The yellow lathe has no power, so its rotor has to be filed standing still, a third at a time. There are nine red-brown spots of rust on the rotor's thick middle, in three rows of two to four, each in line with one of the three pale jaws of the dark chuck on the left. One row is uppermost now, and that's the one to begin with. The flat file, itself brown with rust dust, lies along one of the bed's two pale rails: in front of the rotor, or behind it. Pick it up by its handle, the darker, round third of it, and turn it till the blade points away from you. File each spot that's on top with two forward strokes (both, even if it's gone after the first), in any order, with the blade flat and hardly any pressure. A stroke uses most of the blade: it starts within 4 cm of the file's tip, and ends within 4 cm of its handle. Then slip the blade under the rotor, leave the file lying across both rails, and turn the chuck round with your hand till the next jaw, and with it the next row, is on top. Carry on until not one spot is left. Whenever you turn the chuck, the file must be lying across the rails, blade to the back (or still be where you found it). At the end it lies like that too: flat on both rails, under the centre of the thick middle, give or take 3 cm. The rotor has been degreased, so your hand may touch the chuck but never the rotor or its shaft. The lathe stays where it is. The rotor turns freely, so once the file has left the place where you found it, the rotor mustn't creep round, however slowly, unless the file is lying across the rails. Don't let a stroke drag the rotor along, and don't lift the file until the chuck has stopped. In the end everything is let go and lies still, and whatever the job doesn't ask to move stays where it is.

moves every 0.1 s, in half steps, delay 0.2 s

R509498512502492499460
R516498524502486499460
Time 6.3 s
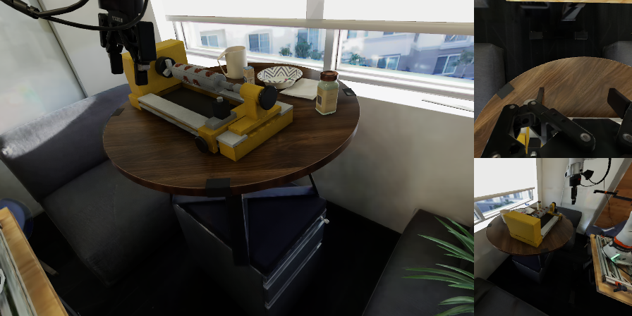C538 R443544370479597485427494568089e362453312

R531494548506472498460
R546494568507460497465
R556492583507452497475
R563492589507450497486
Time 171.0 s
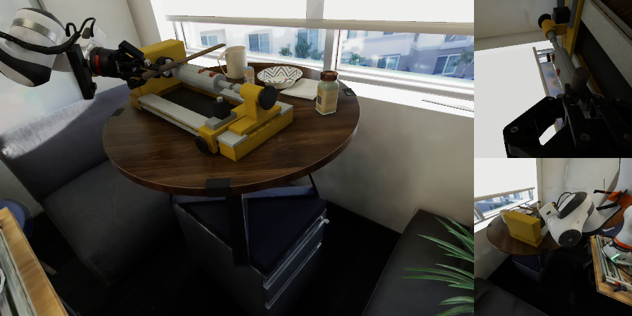C538 R442555426596521484481597517020e364462346

R467480403499510503490
R465488398499506503490
R464496396
R463498394
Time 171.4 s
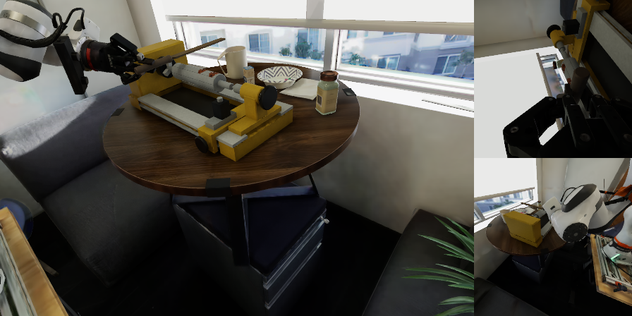C538 R439550417596521479483597517020e362459340

R463500394
R462502397505502502490
R462506397506502504490
R463508399508500503490
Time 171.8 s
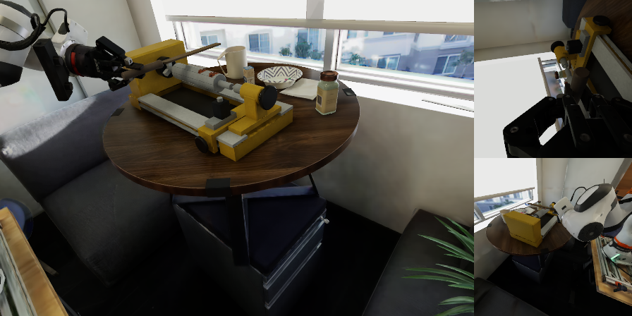C538 R436549405595520478483597515020e359456331

R463506400508500503490
R464506402508500503490
R463506405508500505490
R464506407510500505490
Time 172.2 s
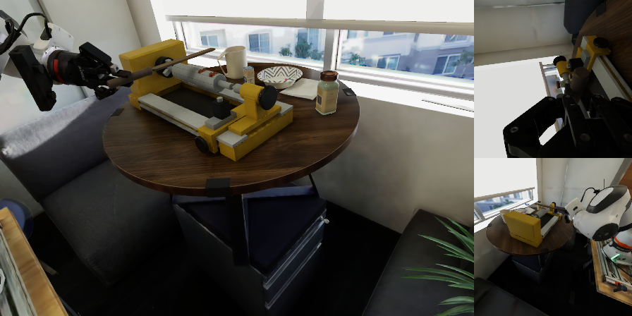C538 R433549392595519477484598514020e355454321

R469508431510498505490
R464510441510498505490
R460512453508498505490
R456514459508500505490
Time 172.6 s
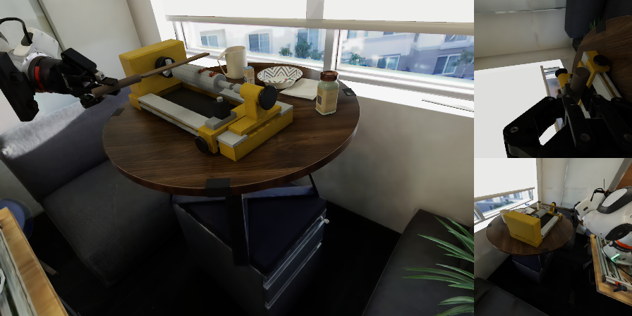C538 R430549381596519477484598514020e352453311

R465514471508500505490
R481514484508500505490
R494516496510500503490
R501518504508502503490
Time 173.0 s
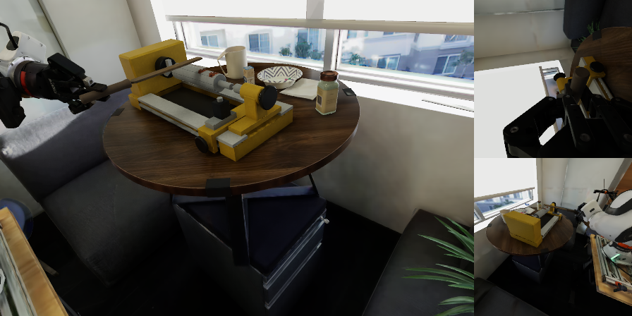C538 R426549378596520478483597514020e351453307

R505522507508502503490
R509524512508502503490
R512526515508502503490
R515526518508500503490
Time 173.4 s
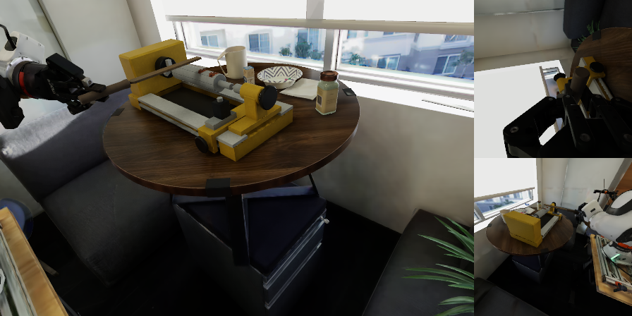C538 R426550377595520478483597515020e351453306

R515524518508500503490
R514522514506500504490
R511520511506502504490
R508518510506502504490
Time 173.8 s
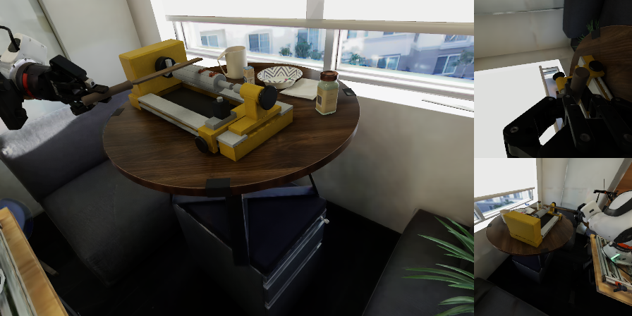C538 R427551378596520478483597515020e351453308

R508518510508502503490
R507518508508502503490
R507516506505502502490
R506510504
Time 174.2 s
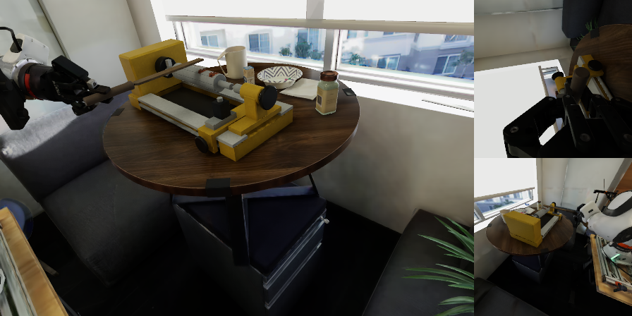C538 R427552379595521478482597517020e352453309

R503506503
hold
hold
hold
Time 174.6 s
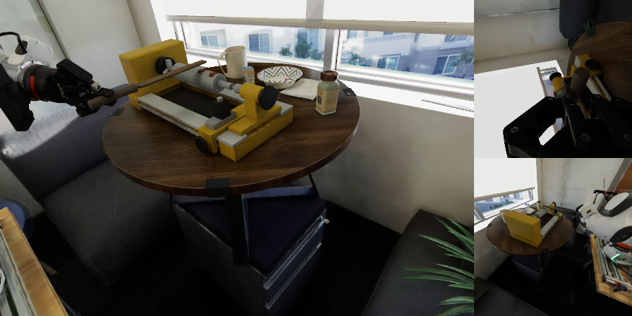C538 R428553380595522478482597518020e352453311

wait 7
R498514501
R499528503
R500538504
R501544504
R507540508
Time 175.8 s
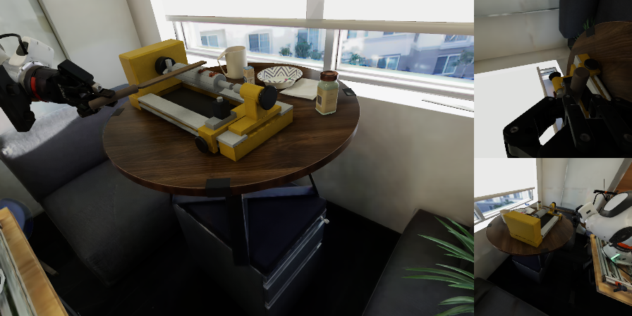C538 R428555380595522478482597518020e353453313

R511534513
R528528528
R542526542
R559524557
